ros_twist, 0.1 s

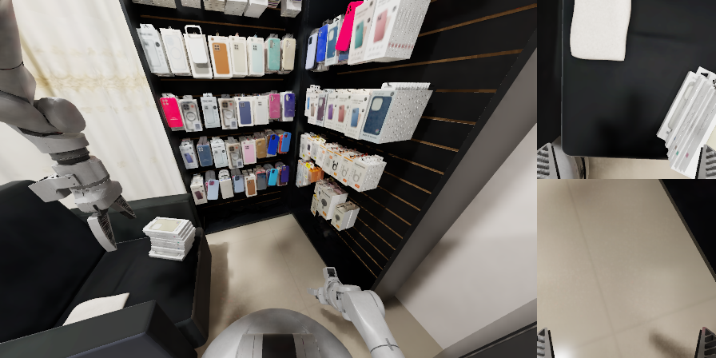R 420 -229 -168, 48 0 -88, -1 -100 -1, 119. L 375 485 315, 0 0 -100, 95 31 0, 119. Base. Head 0 30. Camera 38 24 692, 87 0 -50, 0 -100 -1

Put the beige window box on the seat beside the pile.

right_twist: {linear: {x: 0.000, y: 0.000, z: 0.000}, angular: {x: 0.00, y: 0.00, z: 0.00}}
right_gripper: {position: 0.119}
left_twist: {linear: {x: 0.000, y: 0.000, z: 0.000}, angular: {x: 0.00, y: 0.00, z: 0.00}}
left_gripper: {position: 0.119}
cmd_vel: {linear: {x: 0.048, y: -0.003}, angular: {z: 0.00}}
head: {pan: 0.00, tilt: 0.00}
